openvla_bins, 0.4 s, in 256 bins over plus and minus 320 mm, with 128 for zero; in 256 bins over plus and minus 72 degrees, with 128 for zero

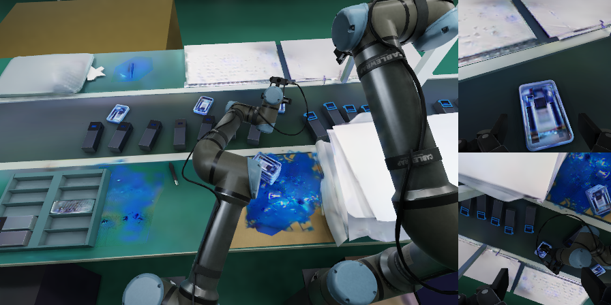R 363 -285 787, 3 27 96, -90 42 -9, 88. L 247 -274 1370, 24 -15 96, 95 25 -20, 87. Camera 1047, -2 -57 -82

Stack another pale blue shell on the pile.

128 128 128 128 128 128 254 131 137 142 128 121 117 255
